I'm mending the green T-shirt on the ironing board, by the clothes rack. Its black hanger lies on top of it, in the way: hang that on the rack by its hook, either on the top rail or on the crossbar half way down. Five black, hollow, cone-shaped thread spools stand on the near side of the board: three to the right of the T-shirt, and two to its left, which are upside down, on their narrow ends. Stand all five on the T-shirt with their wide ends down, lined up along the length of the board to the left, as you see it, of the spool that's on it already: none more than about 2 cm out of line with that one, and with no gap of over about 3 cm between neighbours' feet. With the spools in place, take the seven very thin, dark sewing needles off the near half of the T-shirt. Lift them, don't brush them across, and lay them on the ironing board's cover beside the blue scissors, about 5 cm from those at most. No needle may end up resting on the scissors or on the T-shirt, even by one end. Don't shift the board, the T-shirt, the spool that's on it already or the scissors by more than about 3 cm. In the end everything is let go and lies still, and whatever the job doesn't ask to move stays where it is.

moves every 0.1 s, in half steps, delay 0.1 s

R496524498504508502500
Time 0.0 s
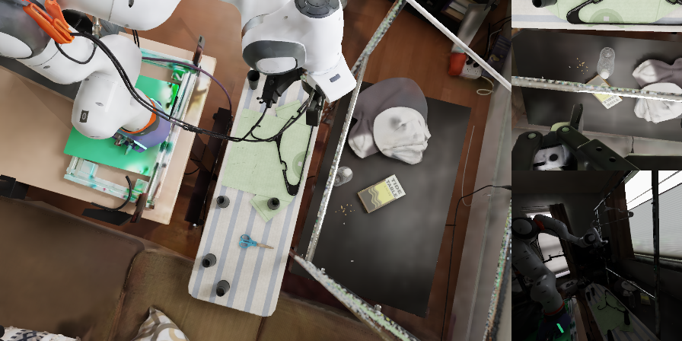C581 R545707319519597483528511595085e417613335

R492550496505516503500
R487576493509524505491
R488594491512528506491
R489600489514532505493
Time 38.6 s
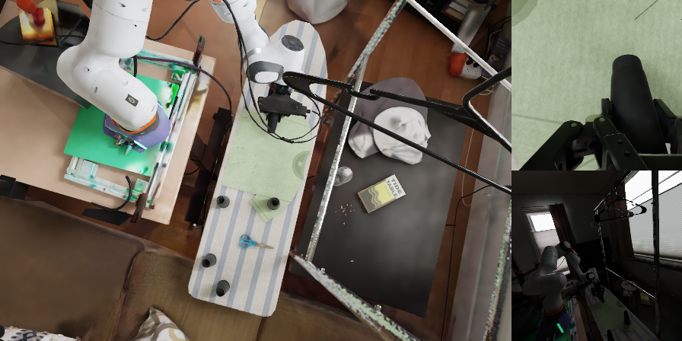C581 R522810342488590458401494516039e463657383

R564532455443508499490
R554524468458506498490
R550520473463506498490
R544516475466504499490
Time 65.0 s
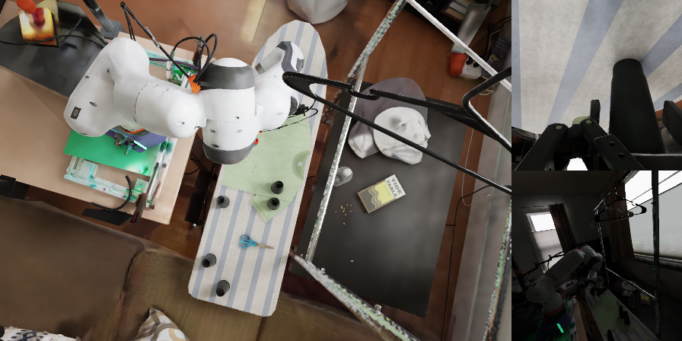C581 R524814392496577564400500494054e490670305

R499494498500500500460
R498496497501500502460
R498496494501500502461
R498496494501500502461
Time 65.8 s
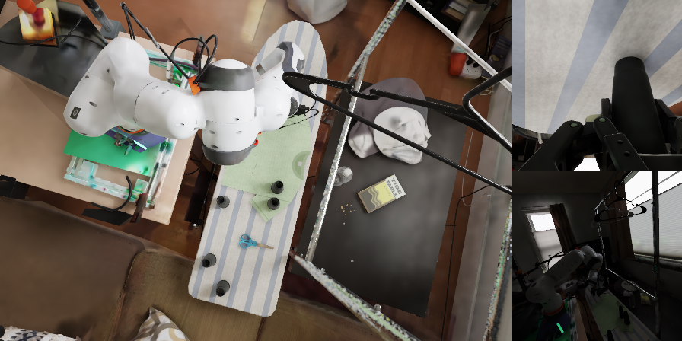C581 R525813391497577564400500495039e490670304

R494496502
R494478499491498502490
R496460498483500501490
R498444484467502500490e477390594
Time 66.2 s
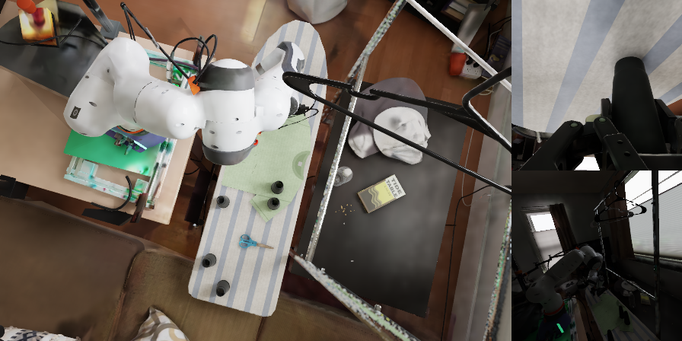C581 R524812392496577564400500494039e489667307

R499436470453502501490
R501450443442504500490
R505462422438504498490
R508470413442504497490
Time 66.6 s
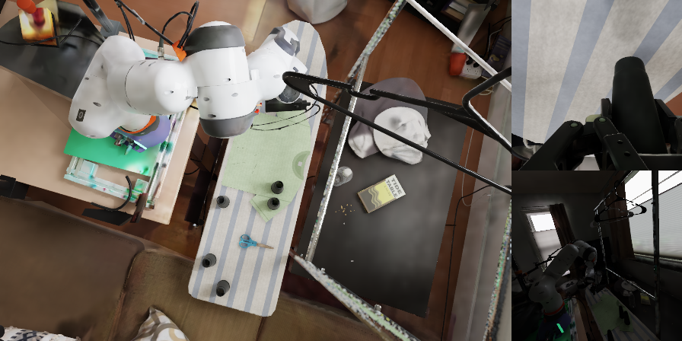C581 R524808386495589546400497495039e486655322

R508478410445506498490
R508484410449506500490
R507488415452506500490
R509490424453506499490
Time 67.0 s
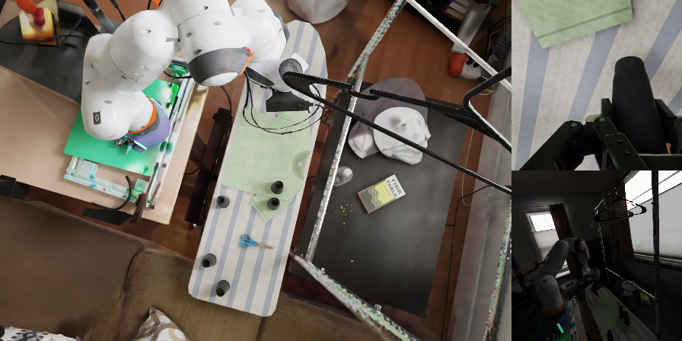C581 R525807373496598521400496497039e479645342

R508492430455506497490
R508494435453506496490
R510498439452506497490
R513502442451506495490
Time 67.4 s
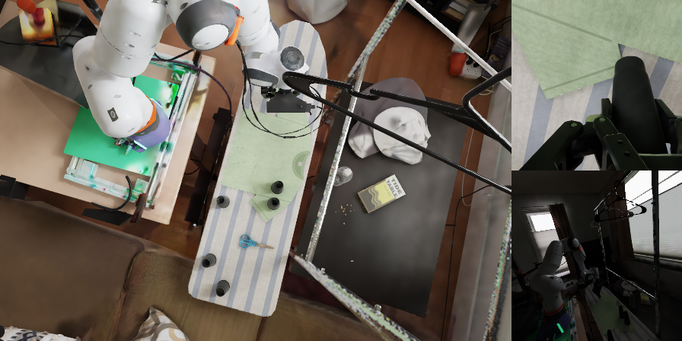C581 R525807361495600499400495499039e473645358

R518508442448506495490
R524518443445506495490
R531524445442504494490
R541530452441504493490
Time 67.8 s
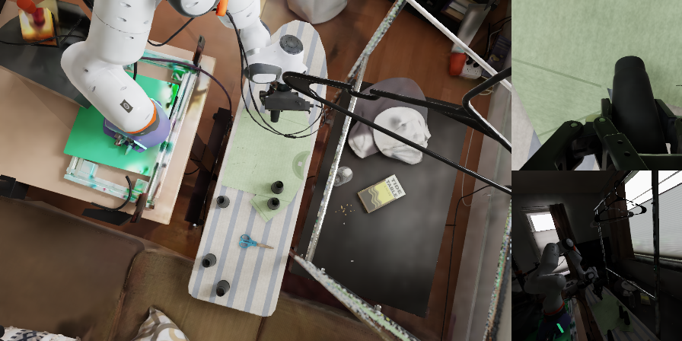C581 R523808351492596474400493504039e466649374

R546532459440502491490e463614618
R550534460439502490490e466626608
R552534462439500490490
R551532468444500490490
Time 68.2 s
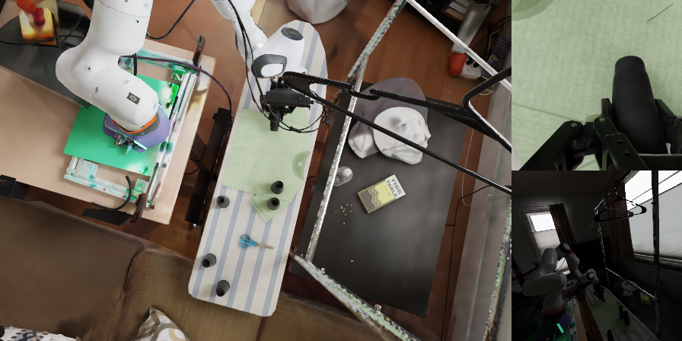C581 R523812344490585448401493508039e461662388

R550528473449498490490
R549520487464496490490
R546520497476496489490
R541520504484496490490
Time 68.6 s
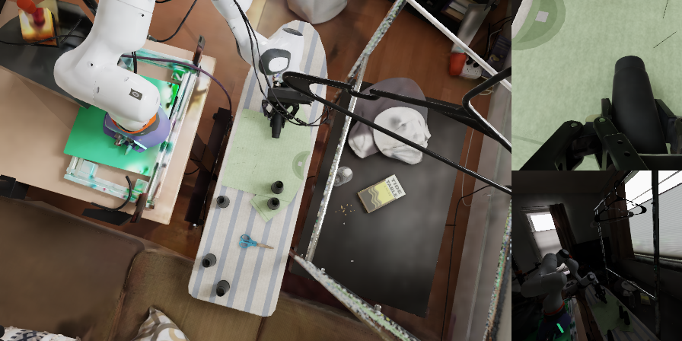C581 R525816339491574433401495509039e459675396

R536516507488498491490
R533512512491498492490
R530512515494498492490
R528514516495496491490
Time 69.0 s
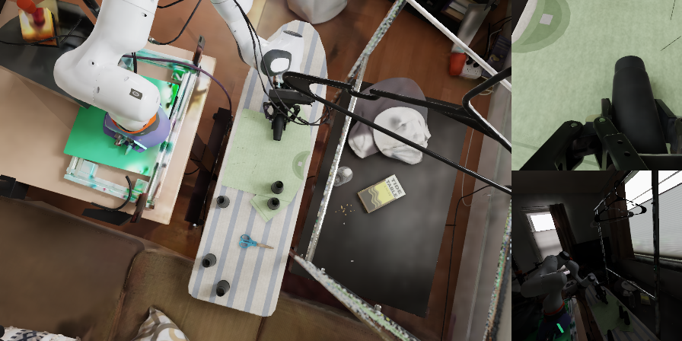C581 R526818338491571430400496509039e459680397

R528518516497496492490
R526516517497498492490
R525514519497498492490
R523512520498498491490
